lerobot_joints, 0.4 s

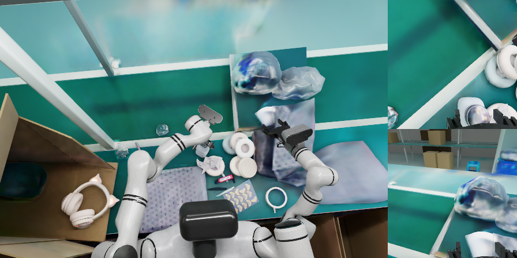R joints 9 113 -47 -114 -130 -89 149, 421 -330 218, 78 21 -59, 25 -97 0, 64. L joints -93 -111 123 38 110 78 -195, 404 -51 119, 13 -12 -98, -64 -77 0, 64. Camera 59 18 1272, 33 -2 -94, -9 -100 -1
{"right_j1.pos": 9.5, "right_j2.pos": 113.2, "right_j3.pos": -46.6, "right_j4.pos": -114.4, "right_j5.pos": -130.4, "right_j6.pos": -89.5, "right_j7.pos": 149.0, "right_grip.pos": 100, "left_j1.pos": -92.8, "left_j2.pos": -110.6, "left_j3.pos": 123.1, "left_j4.pos": 38.5, "left_j5.pos": 110.5, "left_j6.pos": 78.1, "left_j7.pos": -195.4, "left_grip.pos": 100}

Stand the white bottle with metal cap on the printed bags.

{"right_j1.pos": 9.5, "right_j2.pos": 113.2, "right_j3.pos": -46.6, "right_j4.pos": -114.4, "right_j5.pos": -130.4, "right_j6.pos": -89.5, "right_j7.pos": 149.0, "right_grip.pos": 100, "left_j1.pos": -92.9, "left_j2.pos": -111.5, "left_j3.pos": 123.3, "left_j4.pos": 36.8, "left_j5.pos": 110.6, "left_j6.pos": 77.3, "left_j7.pos": -194.7, "left_grip.pos": 100}
